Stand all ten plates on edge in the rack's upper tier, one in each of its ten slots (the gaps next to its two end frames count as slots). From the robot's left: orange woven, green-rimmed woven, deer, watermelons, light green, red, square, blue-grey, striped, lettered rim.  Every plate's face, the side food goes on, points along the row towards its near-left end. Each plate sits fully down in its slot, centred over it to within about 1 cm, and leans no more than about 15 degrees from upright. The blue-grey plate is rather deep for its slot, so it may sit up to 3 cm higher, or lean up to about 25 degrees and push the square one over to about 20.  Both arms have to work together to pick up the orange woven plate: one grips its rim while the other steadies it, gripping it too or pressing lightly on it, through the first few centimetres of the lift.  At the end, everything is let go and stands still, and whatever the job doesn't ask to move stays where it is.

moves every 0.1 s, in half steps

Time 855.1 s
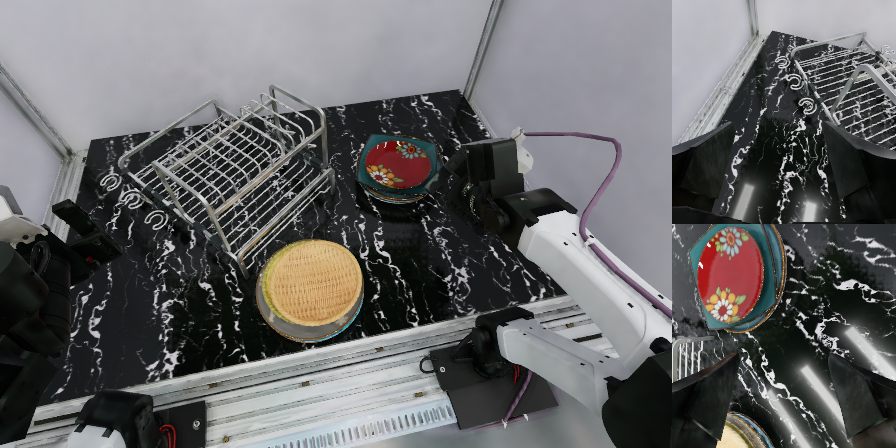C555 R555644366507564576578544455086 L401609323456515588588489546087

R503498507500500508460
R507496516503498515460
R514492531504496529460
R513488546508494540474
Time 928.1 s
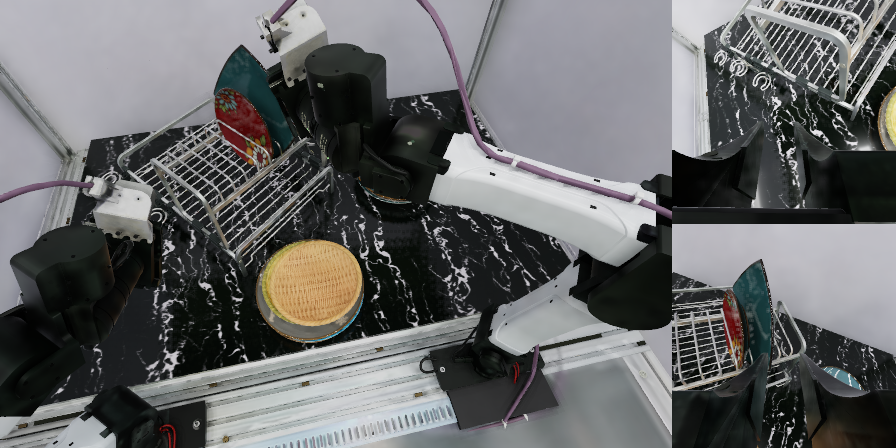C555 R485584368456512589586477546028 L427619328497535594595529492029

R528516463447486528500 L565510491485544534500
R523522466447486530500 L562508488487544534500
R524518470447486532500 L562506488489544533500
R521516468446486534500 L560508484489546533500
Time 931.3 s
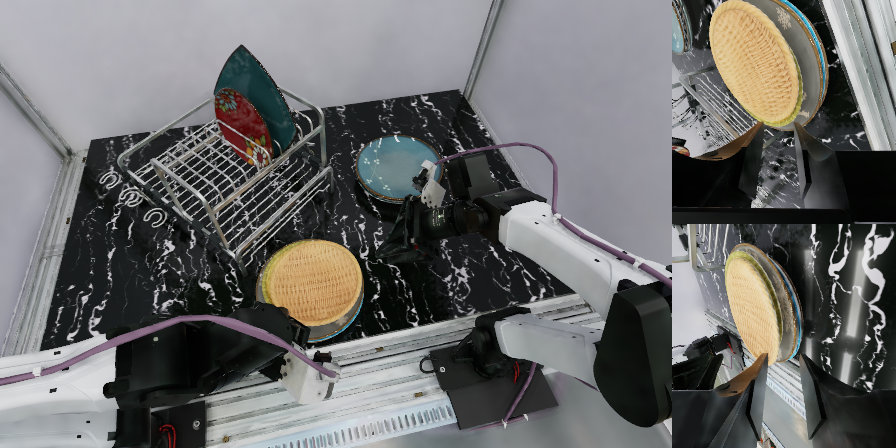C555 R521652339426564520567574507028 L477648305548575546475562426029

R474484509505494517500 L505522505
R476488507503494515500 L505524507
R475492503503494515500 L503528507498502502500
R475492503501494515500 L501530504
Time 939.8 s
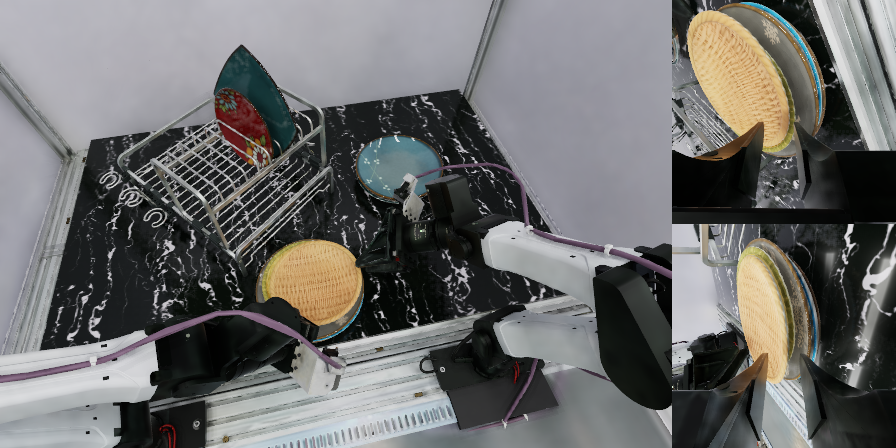C555 R511658337418554518556582512028 L481659309551574544475561425029

R487506503501504506500 L509506506
R485504503500504508500 L507506506
R483502505500502510500 L507504506
R483498505502502511500 L507504504
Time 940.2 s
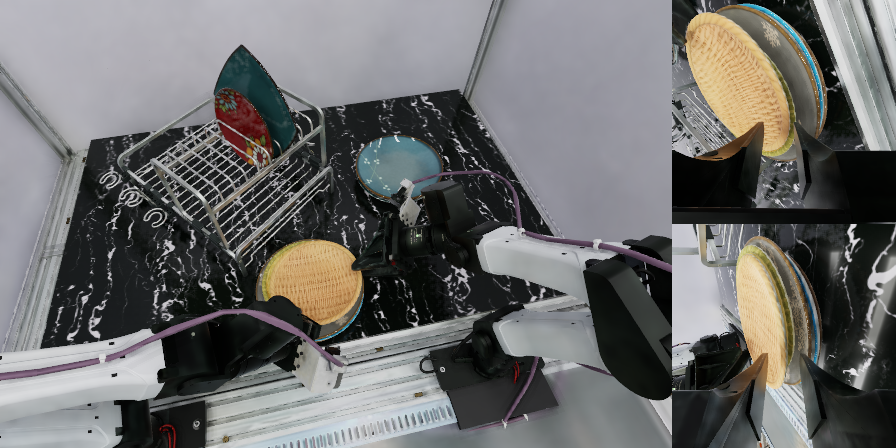C555 R509660336417552518554584510028 L481660310551574544475561425029

R485496505502502511500 L505504503
R485494503502500511500 L505504503
R487490505502500509500 L504502503
R491490504503500507500
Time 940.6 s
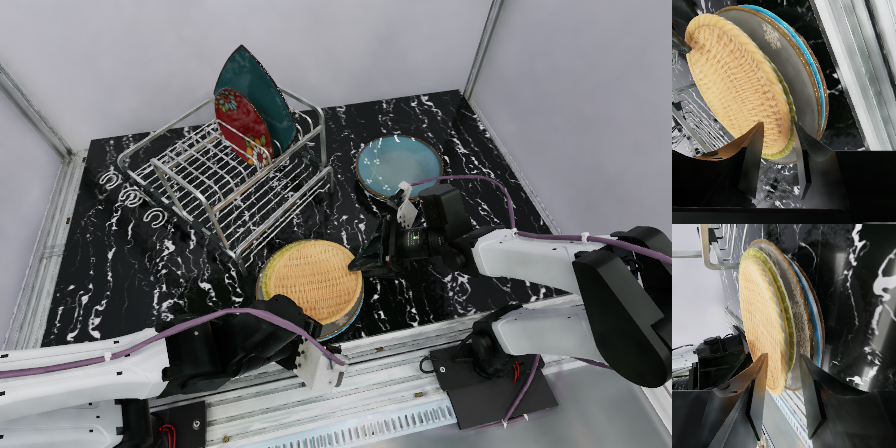C555 R508661336415549519552585509028 L482661311551574544475561425029

R493490503503500505500
R496492501
R498492500
R498494502
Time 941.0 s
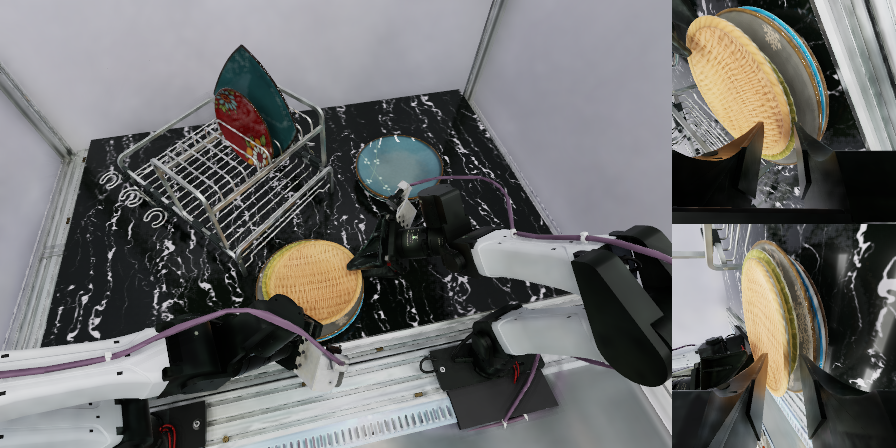C555 R507660336415548519551586509028 L482661311551574543475561425029

R500494502
R500494502
R500494502
R500494502
R500494502
R500494502
R500494502
R500494502
R500494500
R500494500
R500494500
R500496500
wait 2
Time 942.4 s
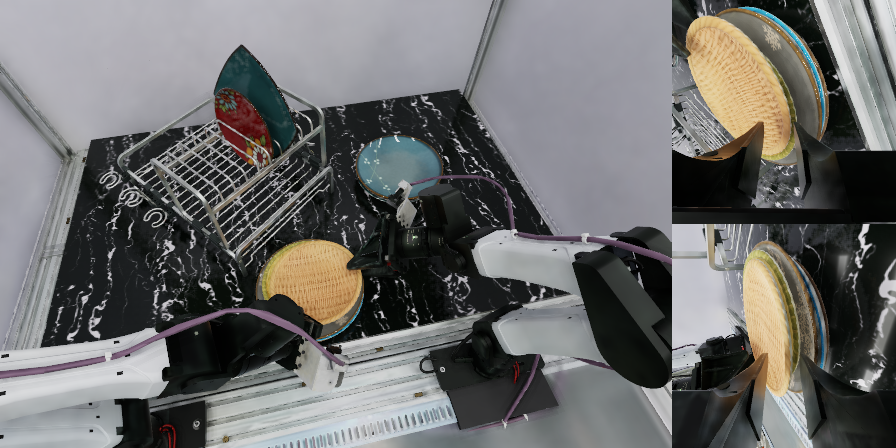C555 R507660337414548519550586510028 L482661311551574543475561425029

R500500500500498502472 L500500500500500500471
R502502500500498502472 L500500500500500500471
R504504501500498502482 L500500500500500500482
R502506498500498502495
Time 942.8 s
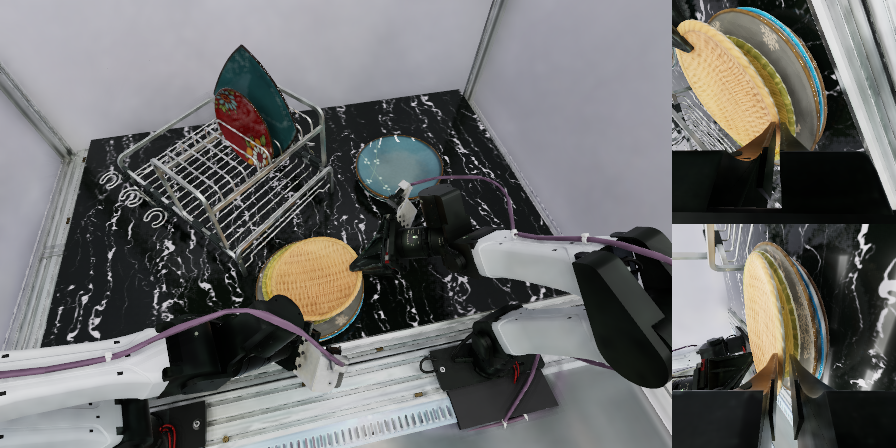C555 R507660337415548520550586509006 L482661310551574543474561425005

R502506498502496502495
R500504498502496502495
R500496498 L500488502
R500486498 L500482502
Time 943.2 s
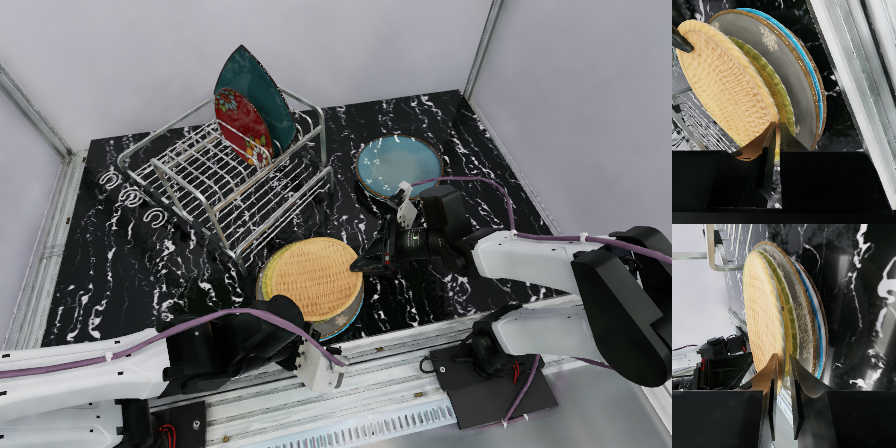C555 R507660337414548519550586509006 L482661310551574543474561425005

R500472498 L500466502
R500456498 L500450500
R500436500 L500430502
R495424503 L497418504
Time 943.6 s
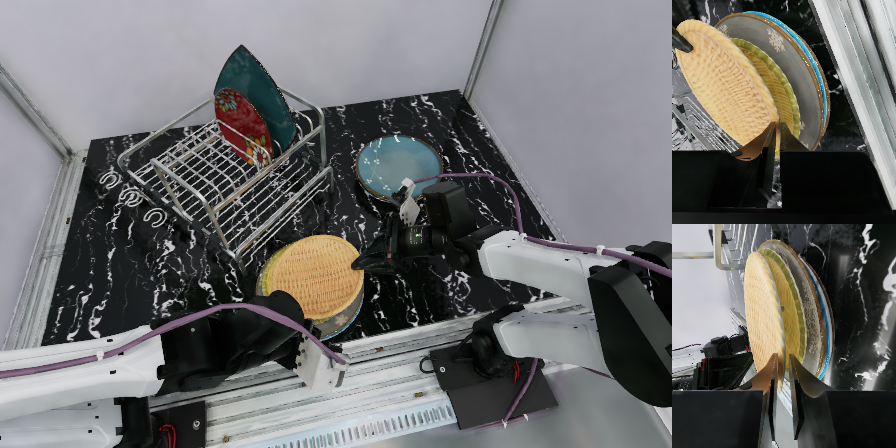C555 R508656336415548520550586509006 L483657310552575542474560425005

R496424501 L497418504
R496428501 L498420502
R498440500 L498432502502498498532
R498448500 L500440500502500498532
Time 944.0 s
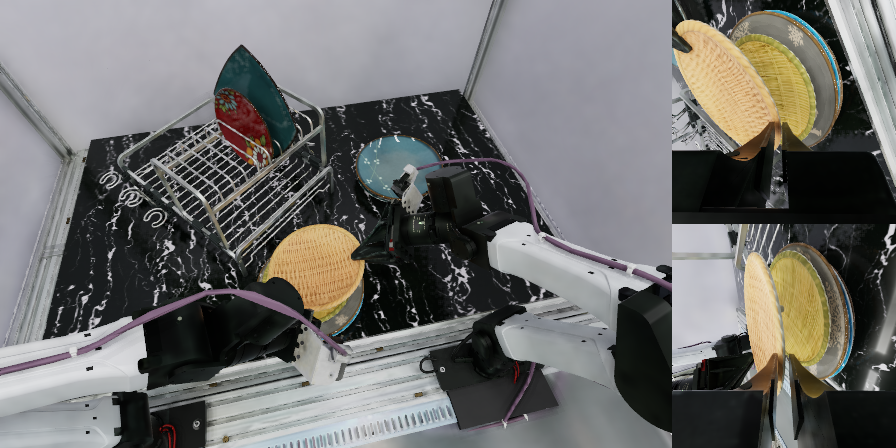C555 R508648336415548520550586509006 L483649310551575542474560425020

R498458500 L491444494502500498528
R498460500 L482444488
R496460501504496503495 L466430475
R495458503505496503495 L456416465
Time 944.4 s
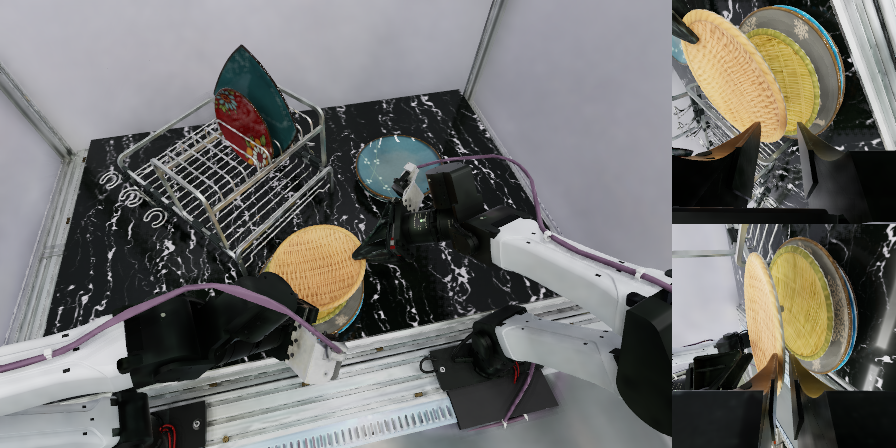C555 R508647336415550519552585507006 L480644309551575542473560425035

R495460505505496505495 L458420467
R494458507508496502495 L445424470500492498500
R494456507508496500495 L431432478500484500500
R494452507509496498495 L422438480500480502500
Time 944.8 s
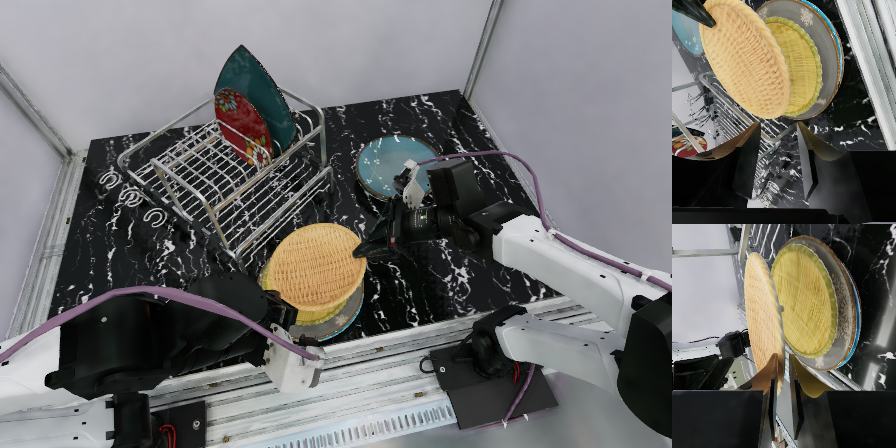C555 R508644336416550518552585507006 L474634305552573544476562425035

R496440509512498490495 L413444497500470498500
R496432507511498484495 L405454515501460496500
R497438505511498484495 L418470520500462498500
R498436502513496476495 L416478534503456496500
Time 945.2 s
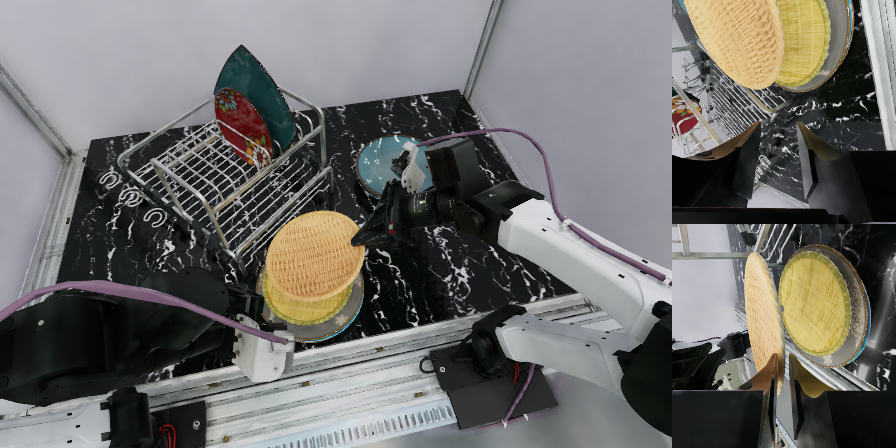C555 R507636337418554520557582511006 L463629306547572551487562423035

R502440498511498467495 L418480540503454495500
R505452497508498471495 L436480534503462495500
R504448501509500465495 L429486537503460495500
R508456502509502455495 L429492537503460495500
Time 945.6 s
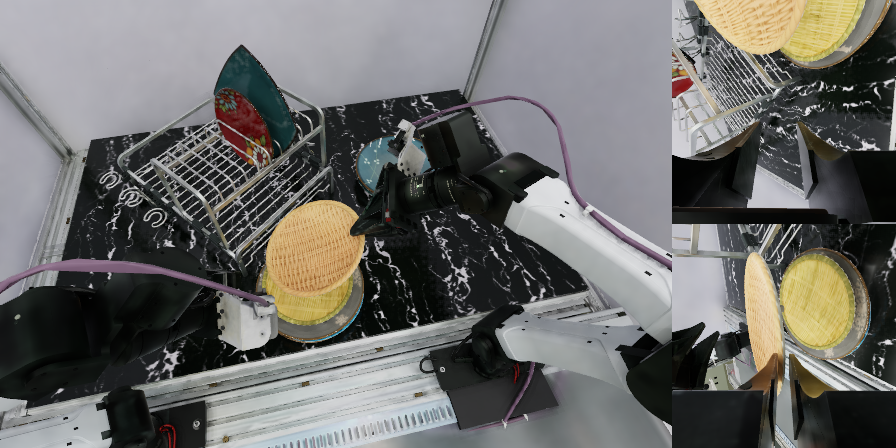C555 R507628337426563522567573516006 L454627312538570560503564423035

R501442496518502451495 L415496544504452493500
R497424495532502453495 L407500544504448493500
R502424492543504460495 L411504537504450491500
R505426495548506465495 L414502533506450491500
